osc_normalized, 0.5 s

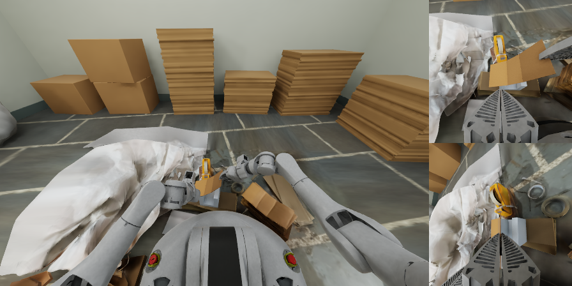R 537 -12 301, 33 54 -77, -11 -79 -60, 1. L 448 136 287, 50 -7 -86, -14 -99 0, 0. Base. Camera 45 25 976, 78 0 -63, 0 -100 0

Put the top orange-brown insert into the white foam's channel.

[0.006, 0.002, -0.086, -0.059, 0.006, 0.001, 1.00, 0.000, 0.000, 0.000, 0.000, 0.000, 0.000, 1.00, 0.000, 0.000, 0.000]
